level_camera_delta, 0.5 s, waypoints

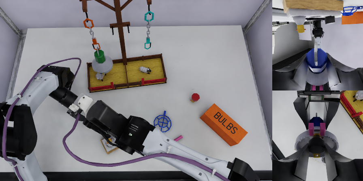R -128 717 174, -57 72 40, 51 -7 85, 32. L -160 773 198, 70 58 -41, 53 -4 85, 36. Camera 899, -2 93 37, 100 2 0

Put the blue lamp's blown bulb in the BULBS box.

R495507505500500500468 L500500500500500500464
